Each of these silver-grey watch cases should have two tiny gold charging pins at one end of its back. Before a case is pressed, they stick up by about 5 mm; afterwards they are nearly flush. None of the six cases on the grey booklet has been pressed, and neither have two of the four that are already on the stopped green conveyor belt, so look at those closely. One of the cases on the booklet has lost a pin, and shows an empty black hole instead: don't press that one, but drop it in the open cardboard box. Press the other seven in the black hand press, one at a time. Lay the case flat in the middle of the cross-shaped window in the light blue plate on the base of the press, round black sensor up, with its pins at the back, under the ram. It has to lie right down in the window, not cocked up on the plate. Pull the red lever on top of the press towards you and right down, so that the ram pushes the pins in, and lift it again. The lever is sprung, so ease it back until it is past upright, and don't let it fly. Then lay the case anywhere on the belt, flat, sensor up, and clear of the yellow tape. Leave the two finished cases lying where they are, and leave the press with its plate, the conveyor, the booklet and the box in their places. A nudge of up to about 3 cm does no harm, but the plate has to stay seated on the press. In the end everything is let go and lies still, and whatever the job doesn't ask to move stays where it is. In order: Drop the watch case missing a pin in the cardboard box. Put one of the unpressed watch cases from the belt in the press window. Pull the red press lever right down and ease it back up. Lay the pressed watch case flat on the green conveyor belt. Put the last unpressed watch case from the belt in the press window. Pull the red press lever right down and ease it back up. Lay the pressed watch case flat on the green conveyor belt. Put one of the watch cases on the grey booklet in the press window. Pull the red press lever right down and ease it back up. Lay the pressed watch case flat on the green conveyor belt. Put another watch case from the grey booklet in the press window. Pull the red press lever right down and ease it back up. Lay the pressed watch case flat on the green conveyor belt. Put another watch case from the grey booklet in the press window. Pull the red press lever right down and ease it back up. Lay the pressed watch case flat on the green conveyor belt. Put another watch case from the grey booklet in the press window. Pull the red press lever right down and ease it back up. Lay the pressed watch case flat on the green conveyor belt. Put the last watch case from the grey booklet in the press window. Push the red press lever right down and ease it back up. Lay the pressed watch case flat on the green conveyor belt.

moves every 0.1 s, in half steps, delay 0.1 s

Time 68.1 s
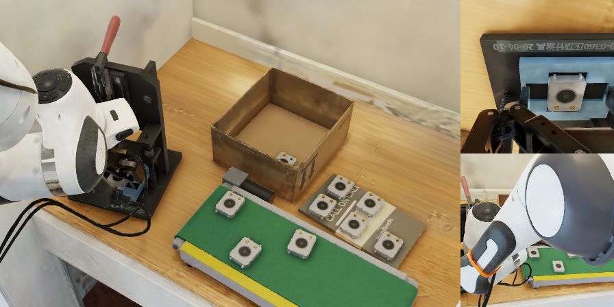C547 R444715429509595530404500529081e425577330

R499496494
R499496494
R499496494
R499496494
R499496494
R499496494
R499496494500500500460
R498496496500500500460
R498496496500500500460
R499498494500500500460
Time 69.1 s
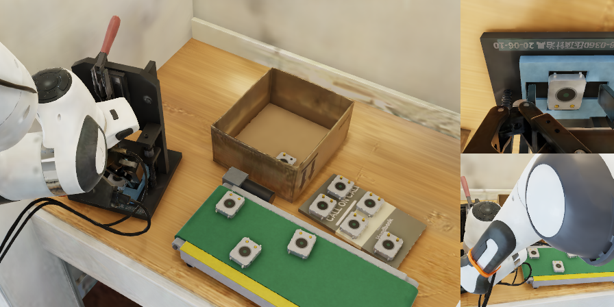C547 R444715430509595530404500529064e425576330

R498498496499500502461
R500500497499500502471
R499490494499500502480
R500478490499500502483
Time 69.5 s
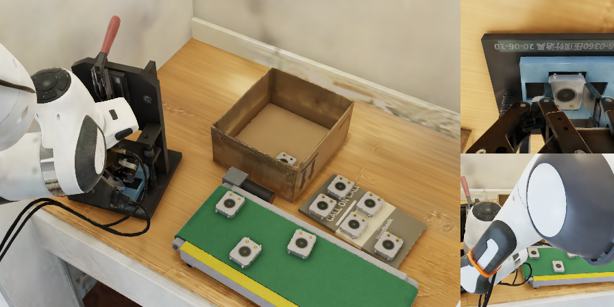C547 R444714429509595530404500529037e425576329

R500462467499500502483
R501450443499500502483
R514444423499502502490
R527442409499504502490
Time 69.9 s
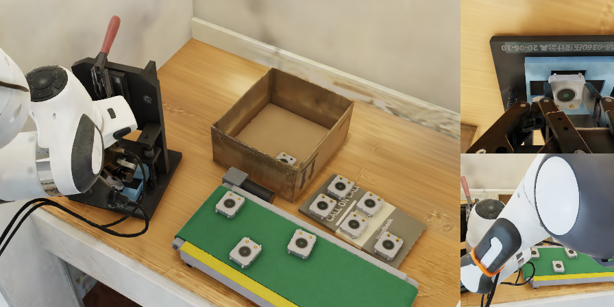C547 R444710425510595530405500530037e425572325

R567446413499508502490
R599454420499510502490
R631462424499514502490
R648472429499518502490
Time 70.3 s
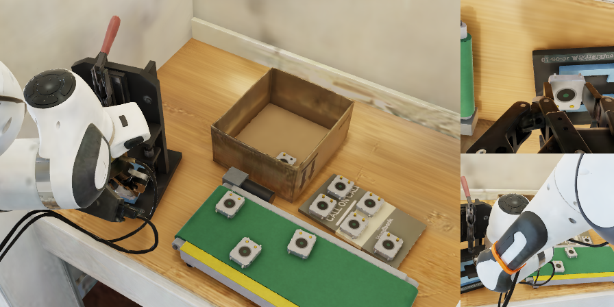C547 R455702413512595530406500535037e426566315

R645482430498520503490
R635488432498522503490
R610498438496522505490
R591504447496520505490
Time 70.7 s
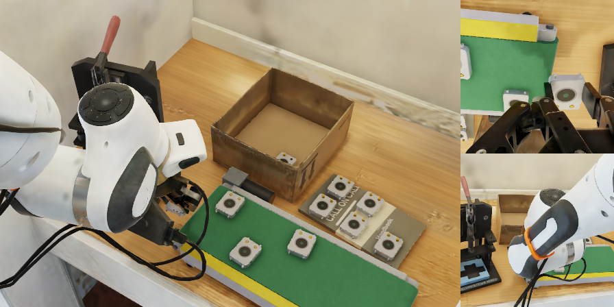C547 R481699401517594528413501548037e432564308

R561522463496514505490
R541538476498508503490
R520548490
R508556503
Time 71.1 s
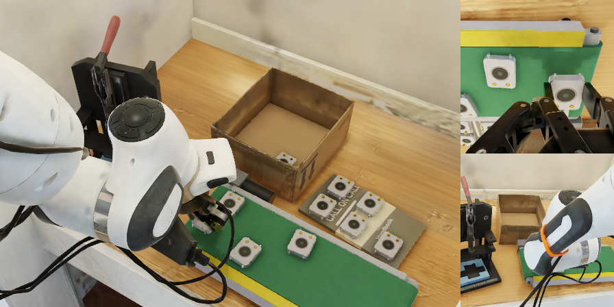C547 R489701395518595526416501554037e434564307

R503552512
R501548518
R503534520
R505522519
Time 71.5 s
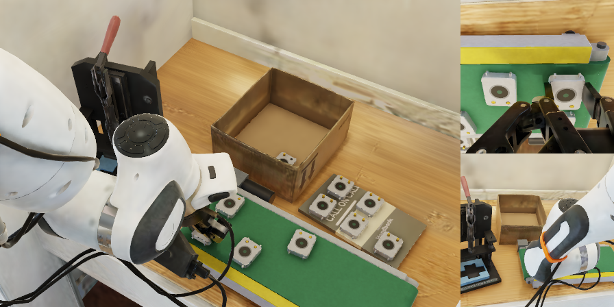C547 R488708394517595525416500554037e436567310

R510514520
R511510519
R514508518
R512508517
R512510517
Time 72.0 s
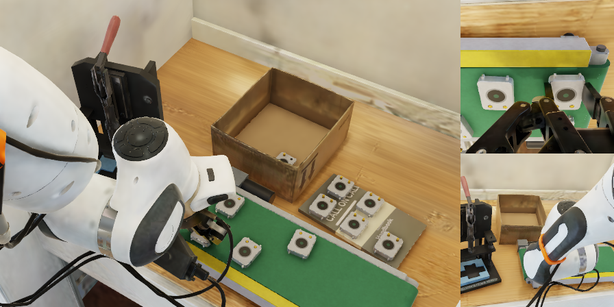C547 R488708394517595526416500554037e437567311

R509508515
R505508509
R502504504
hold
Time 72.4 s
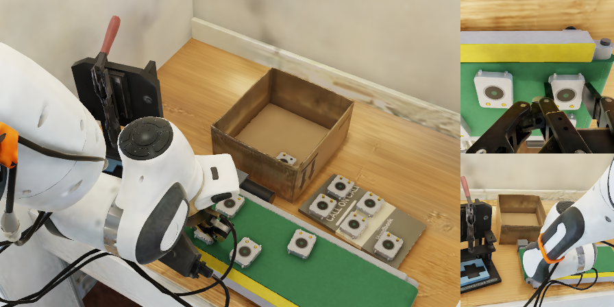C547 R489709396517595526416500554037e438569312

hold
hold
R500498500500500500519
R500498500500500500519
R500498500500500500519
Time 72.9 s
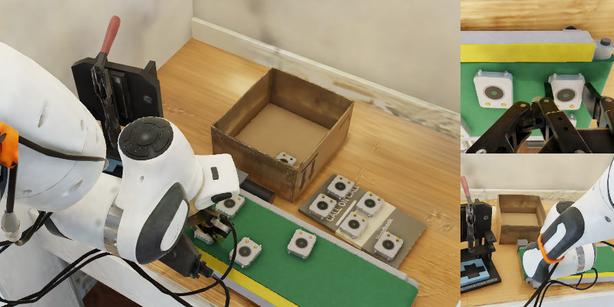C547 R489709396517595526416500554045e438569312

R498498499500500500511
R498478499
R501456498
R518444496
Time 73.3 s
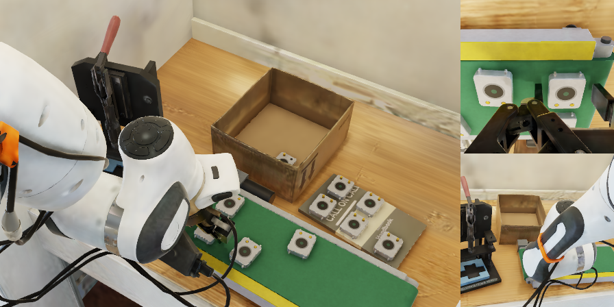C547 R490709396517595526416500554056e438569312

R533440493
R574456486496500502512
R610474481495500504512
R643490481495500504509
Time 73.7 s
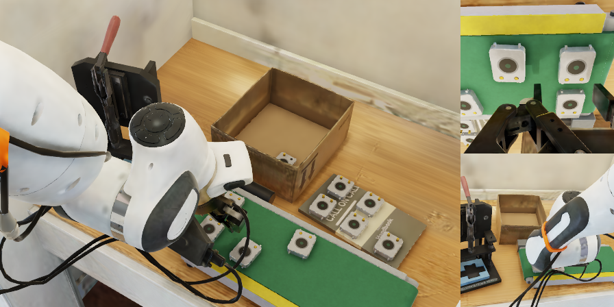C547 R497702397519594528417500556063e439568310

R664504487495500504500
R675514496496500505500
R678520505498498506500
R678520511500498507500
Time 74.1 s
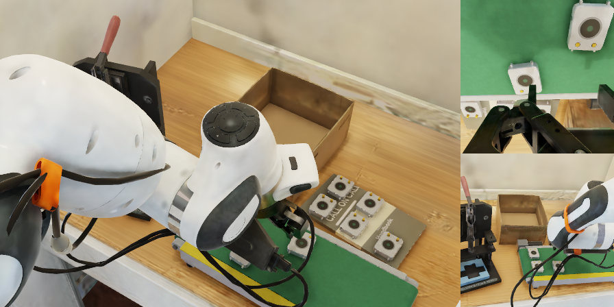C547 R522701393520594526418502557067e448573308

R680518512500498507500
R679516514500498507500
R676512514500498507500
R653520517501498506500
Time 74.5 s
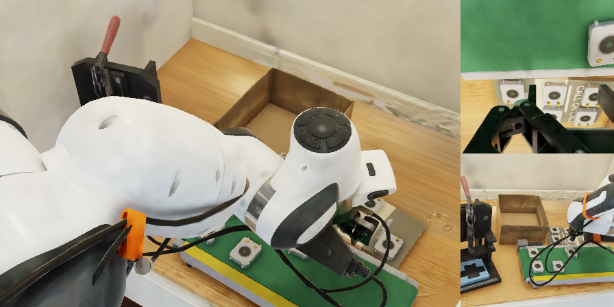C547 R551703392520595524419502558067e462586309

R635528518502500507500
R593550516504498505500
R563566513504498505500
R534568511504498505500
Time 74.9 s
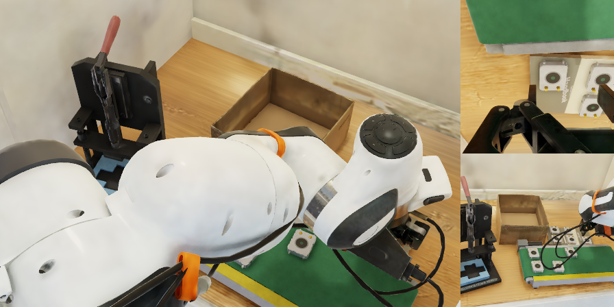C547 R567710393520595524419502559067e470600311

R520560507501498506500
R515542507
R512526507
R511510506
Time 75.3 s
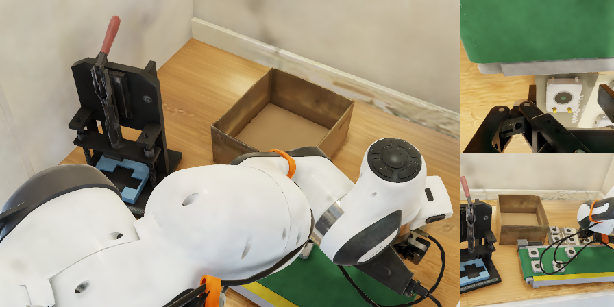C547 R569719394519595524419501559067e472608312

R509498505
R508492503
R507488500
R504490501
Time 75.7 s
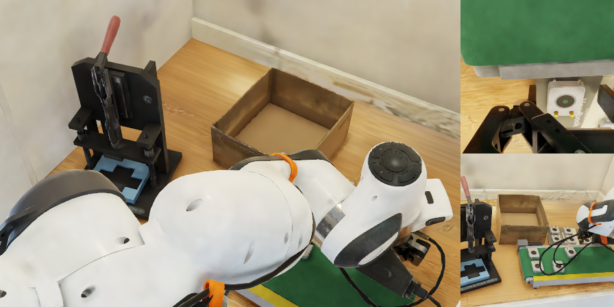C547 R569720395519595524419501559067e473610313

R501496498
hold
R498502496
R498502496
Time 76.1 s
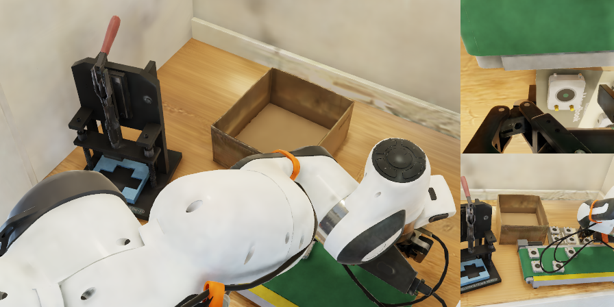C547 R570719395518595524419501558067e473610313

hold
hold
hold
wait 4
R500502500500500500460
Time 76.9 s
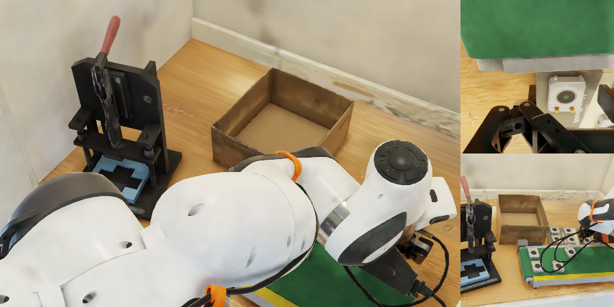C547 R570719395518595525419500558067e473610312

R500502500500500500460
R500502500500500500460
R500502500500500500465
R500502500500500500474
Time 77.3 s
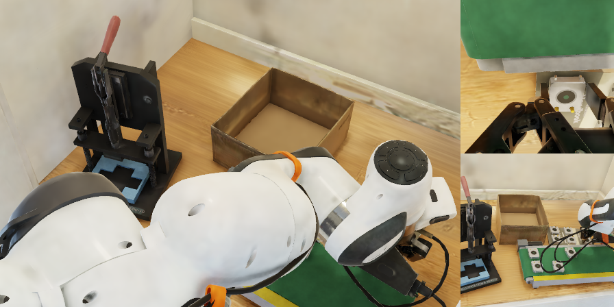C547 R570719395518595525419500558041e473610312

R500502500500500500482
R500478500500500500483
R501456498500500500483
R486422499
R470394497
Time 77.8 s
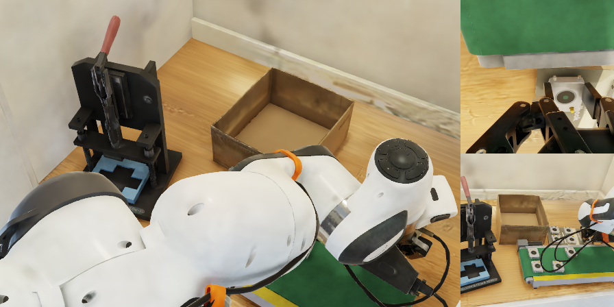C547 R570718395518595525419500558037e473609312

R427398497499496502490
R385414495499494502490
R338444491498494503490
R307466488499494502490
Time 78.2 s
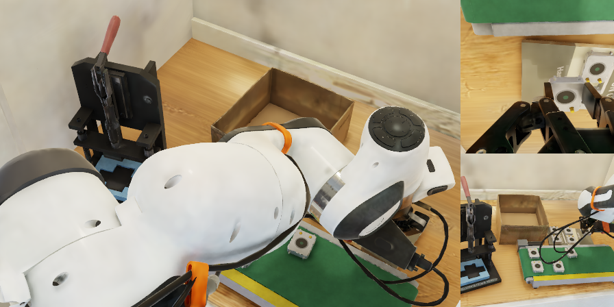C547 R564705399517595526416500555037e469599311

R291478486497494500490
R284482483498494499490
R286480480500496497490
R290476478500496497490
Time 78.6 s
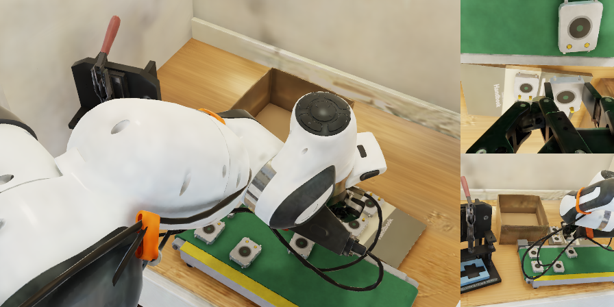C547 R536704403513595527413498549037e460585310

R294476476498496496490
R297474475499496494490
R301474476499494494490
R306474477500494493490
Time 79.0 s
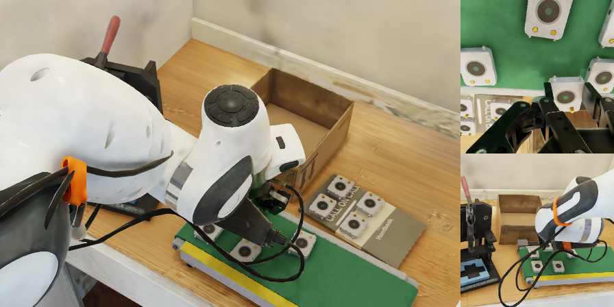C547 R502703405510596527410497543037e446573310

R310474478500494493490
R313474478502494494490
R317480486502494494490
R322484495503494492490
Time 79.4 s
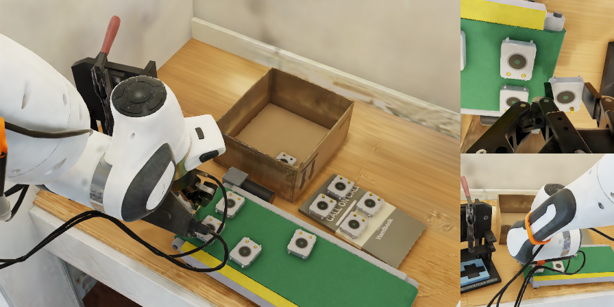C547 R476702407509596527408498538037e436567311

R341502519503494492490
R359516543504492495490
R394530560505492496490
R422540572507492498490
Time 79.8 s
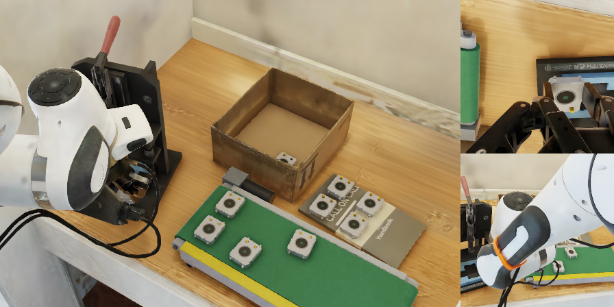C547 R450703412509596527405500532037e426565314

R464546576507496498490
R490548578507498498490
R510540569
R518532559504502498490
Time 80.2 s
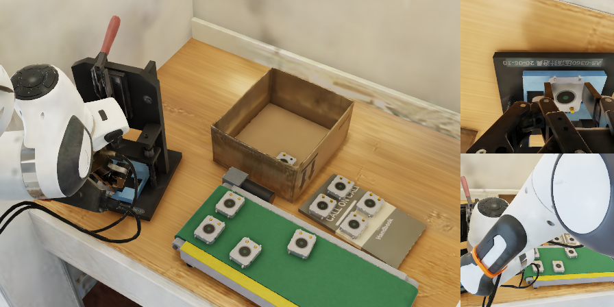C547 R441709422507596528404499527037e424570323

R517520541504504498490
R513510525504504498490
R509502512
R506498505
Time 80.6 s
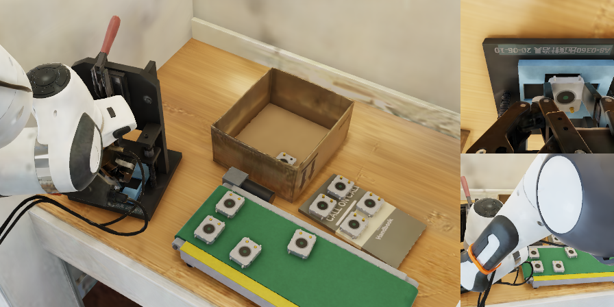C547 R442712427507596528404499527037e426574327

R506496502
R507496500
R506496499
hold
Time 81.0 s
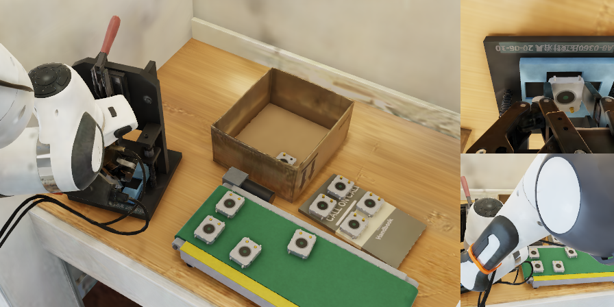C547 R443712428508596528404499528037e426574327

hold
hold
hold
hold
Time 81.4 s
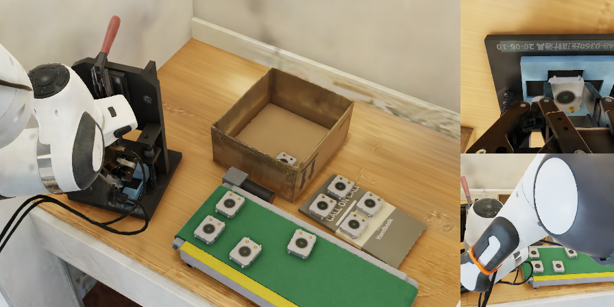C547 R443712428508595529404500529037e425574327

hold
R498500496
R498500496
R498500496
R500504497
R498510499
R500514500
R500518503
R499518504
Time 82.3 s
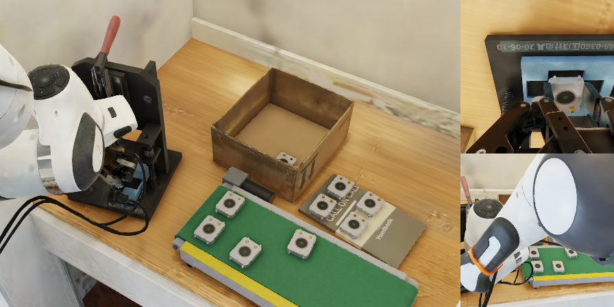C547 R443712428509595529404500529037e425574328

R499516504
R499512504
R501510506
R501508506
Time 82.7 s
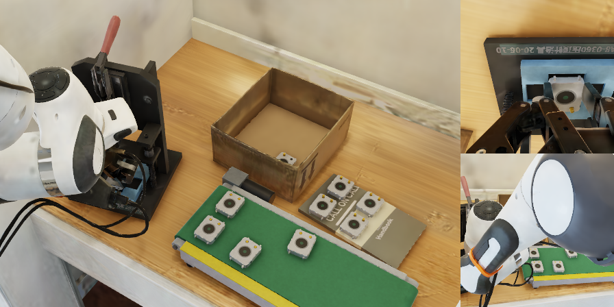C547 R443713428509595529404500529037e425575328

R501508506
R501506506
R502504507
R502500507
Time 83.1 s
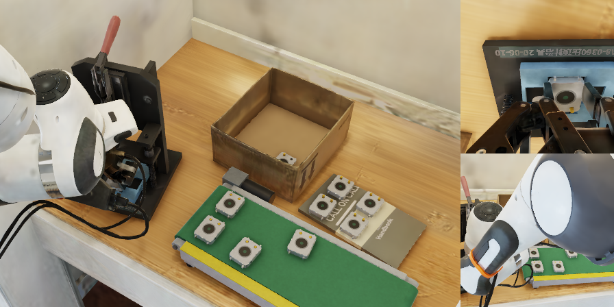C547 R443714427508595529404499529037e425575329

R502500507
R501500506
hold
hold
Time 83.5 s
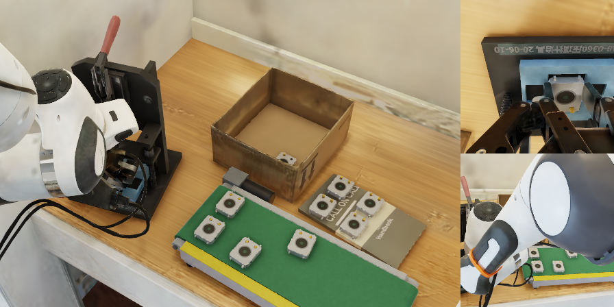C547 R443714428508595530404499529037e426576329

hold
R500500500500500500519
R500500500500500500519
R500498500500500500519
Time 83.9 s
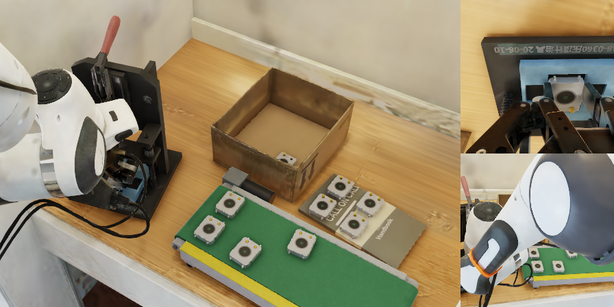C547 R443714428508595530404499529041e426576329

R498498499498500499511
R499488492
R497476485
R493454470
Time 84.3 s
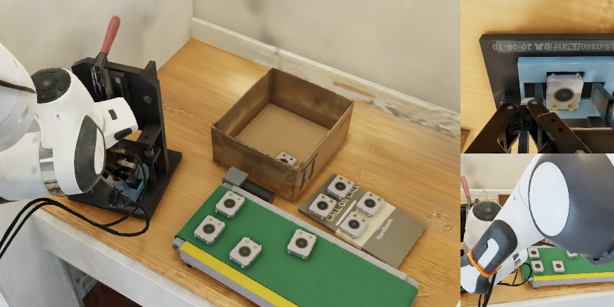C547 R443714429508595530404499529056e425575329

R490430454
R484390435497500500460
R480356421497500500460
R482326425496500502460
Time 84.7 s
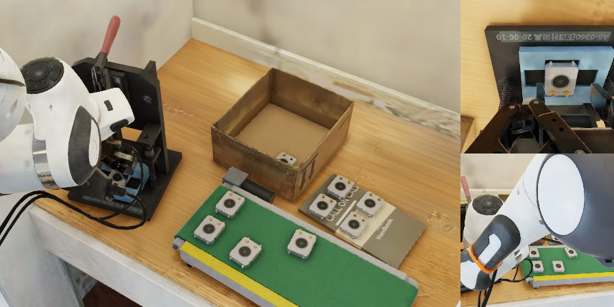C547 R443706428509594531404500529048e424571324

R487312432494500501465
R491308443494498501475
R491314453494496501485
R496324472494496501494
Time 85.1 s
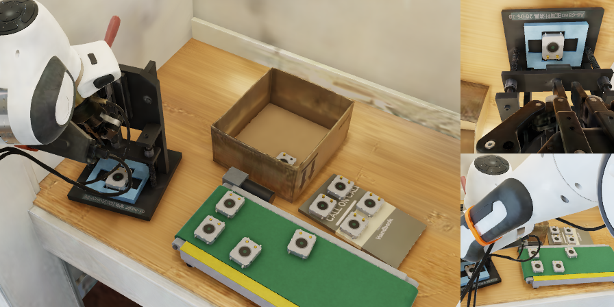C547 R442675425510594532405500531008e417559306

R500330493494496501500
R509342527495496504500
R516352555496494505500
R521370584495494506500
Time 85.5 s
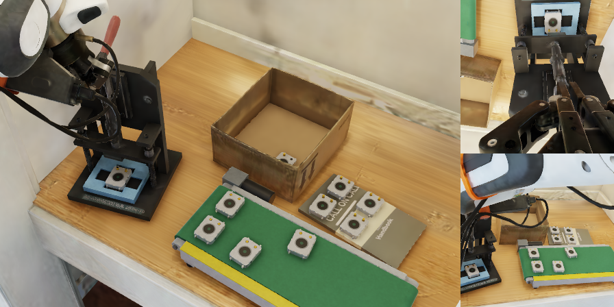C547 R444651427513594531405502532008e412555297

R524384604494494508500
R525412618495492509500
R528436628494492508500
R529476626495492506500
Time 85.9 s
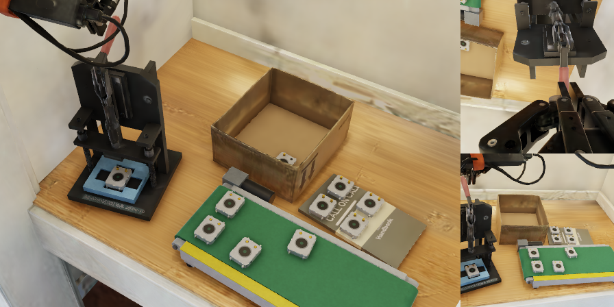C547 R448631440512594531405501532008e415557303

R527502622495492504500
R517534599496492505500
R510550576496494505500
R502560547496494505500
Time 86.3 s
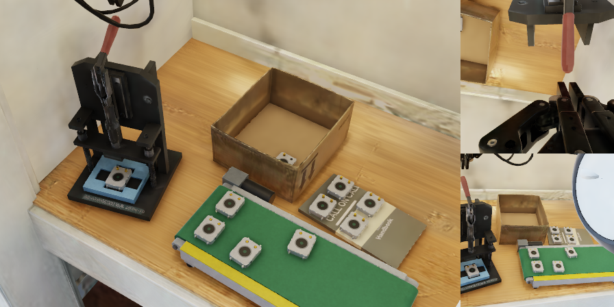C547 R453632456511595531405501531008e422566317

R498562526496496502500
R495554516
R495548514
R490530497
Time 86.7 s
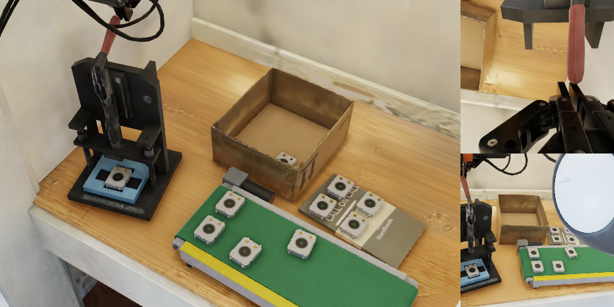C547 R454641459510595528405501530008e424570322

R486518479
R481490455
R476468436
R471450410
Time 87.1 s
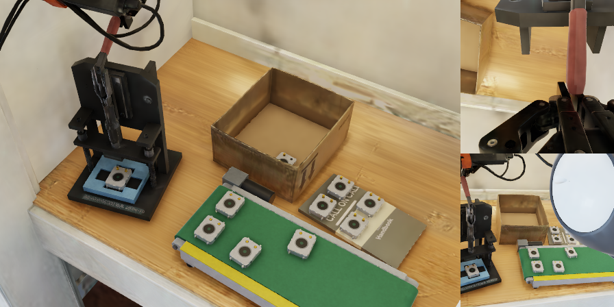C547 R453644459510595529405501530008e424570322

R465444388
R460452368
R455464355
R454486349496496505500
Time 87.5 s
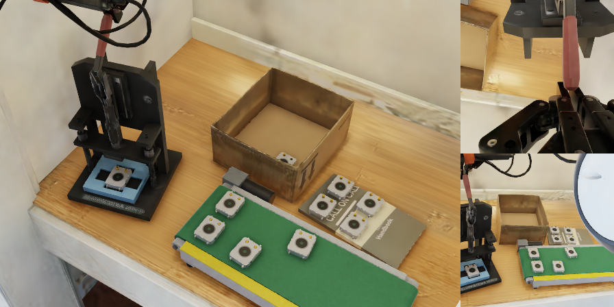C547 R450635449512594531405501531009e419562312

R453508348496496505500
R455528355496494505500
R458544362495494504500
R458560367494494505500
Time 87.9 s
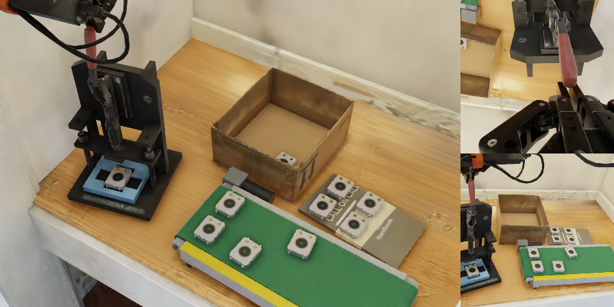C547 R446632437511594532405501531009e414556300

R460572371494494505500
R463586381495494504500
R465596388496494505500
R470604401496496505500
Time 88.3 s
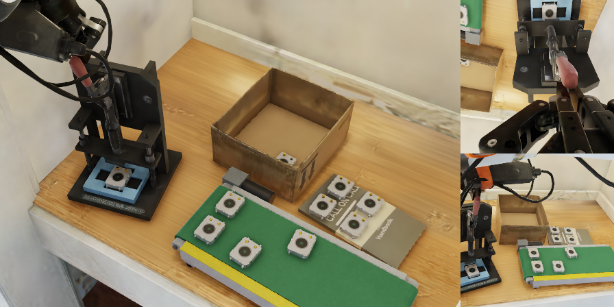C547 R442638424511595531405501531009e408553291

R473608414496496505500
R480606434498496503500
R485606451498496503500
R492596471498496503500
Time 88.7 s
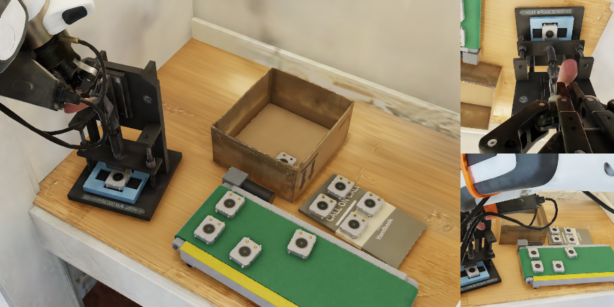C547 R440652416511595531405501531009e407553288

R495590486496496502500
R501582498496496502500
R504574508
R503564510
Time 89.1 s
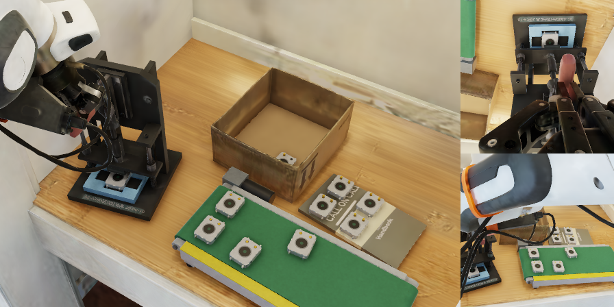C547 R440659417510595530405500530009e409553291

R504556511
R502544507
R502534501
R500528500
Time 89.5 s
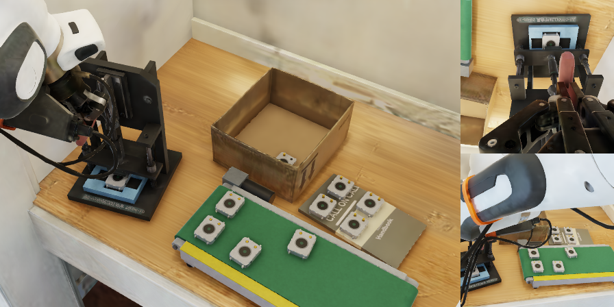C547 R440664418510595530404500529009e411554295

R500524497
R500522497
R500522497
R500522497
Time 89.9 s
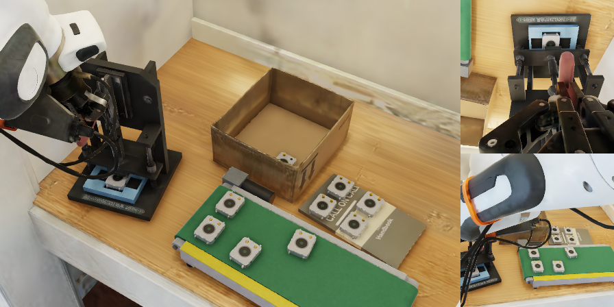C547 R441665419510595530404500529009e411554295

R499518494
R499516494
R498514493
R498514493
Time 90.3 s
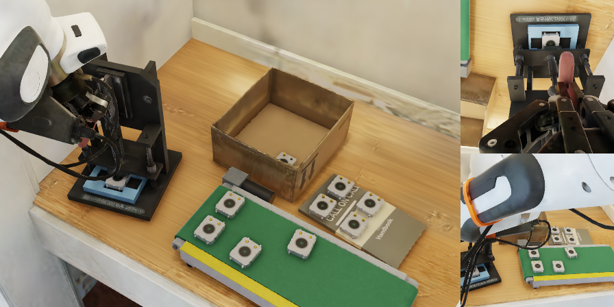C547 R441666419509595531404500529009e411554295

R498514493
R498514493
R498514493
R498514493
R498514493
R498514493
R498514493
R495500484
R492486471
R487460457
R484434442
R487400455
R492374468
R500370500
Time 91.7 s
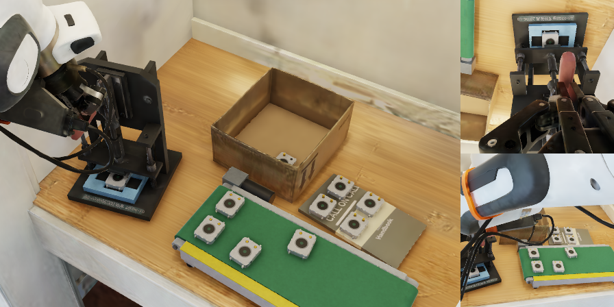C547 R440658417510595531405500530009e409553291

R509376527495496504500
R515400552494496505500
R520420569494496505500
R524444584492496504500
